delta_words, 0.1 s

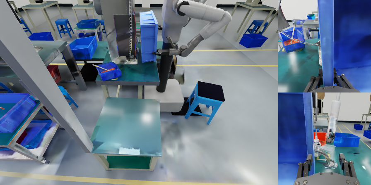R 199 441 1466, -100 -8 -2, -1 -5 100, 60. L 127 508 999, -99 8 8, 8 -5 100, 20. Camera 622, 0 71 70, 100 0 0

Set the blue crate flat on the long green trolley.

R right 0 tipaway 0 close 1 L up 2 away 12 tipaway 0 close 20
